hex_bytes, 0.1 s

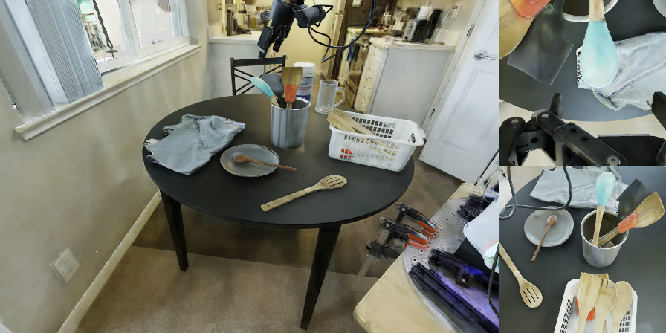R 62 139 863, -26 91 33, -56 14 -81, 88. Camera 462, 1 56 83, 100 -1 0

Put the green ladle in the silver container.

done
